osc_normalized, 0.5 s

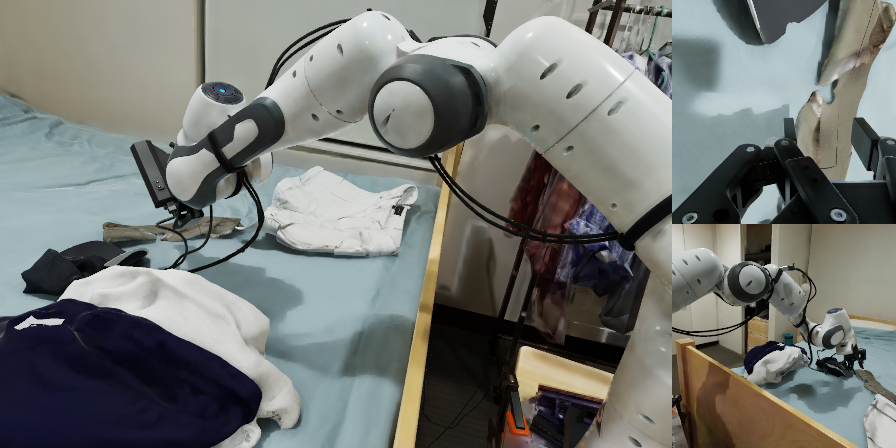R 857 -192 99, 50 -20 -84, 77 -33 54, 46. Camera 195 526 522, 35 -85 -40, -90 -42 11

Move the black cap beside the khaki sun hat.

[-0.114, 0.520, 0.139, 0.061, 0.322, 0.373, -0.24]
